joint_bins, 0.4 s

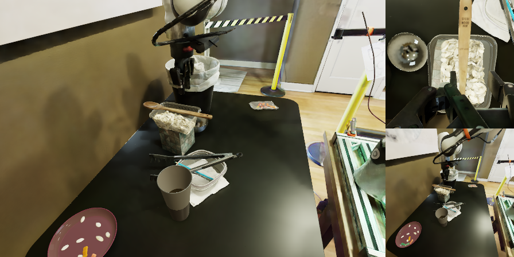R joints 3 21 -7 -99 3 120 -4, 650 -32 301, 0 1 -100, 3 100 1, 45. Camera 358 562 604, 33 -74 -59, -92 -38 -5

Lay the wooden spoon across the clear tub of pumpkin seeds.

129 128 127 128 129 128 127 129
